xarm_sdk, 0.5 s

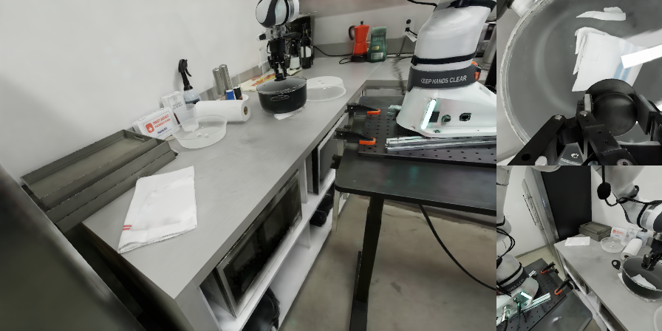R 556 -414 168, -2 2 -100, -91 42 3, 46. Camera 113 729 472, 46 -71 -54, -88 -43 -18
arm.set_servo_cartesian([556.1, -413.8, 168.1, 178.3, 0.4, -115.1])
arm.set_gripper_position(442)

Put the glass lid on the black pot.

arm.set_servo_cartesian([556.8, -416.0, 163.7, 179.1, -1.6, -115.6])
arm.set_gripper_position(58)
